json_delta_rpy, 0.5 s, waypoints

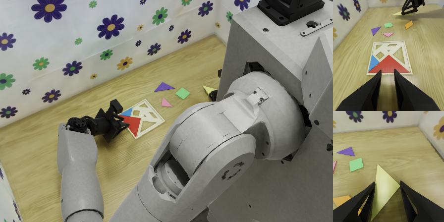R 394 -171 32, 78 -7 -62, -11 -99 -3, 59. L 458 195 35, 10 -81 -57, -99 -8 -7, 30. Camera -206 431 1068, 50 -31 -81, -53 -85 0

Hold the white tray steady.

{"right": {"position": {"x": -0.4, "y": 1.7, "z": 2.7}, "rotation": {"roll": 0.9, "pitch": -0.9, "yaw": 0.2}, "grip": 0.58}, "left": {"position": {"x": -0.2, "y": -0.3, "z": 0.0}, "rotation": {"roll": -0.1, "pitch": 0.1, "yaw": 0.0}, "grip": 0.34}}
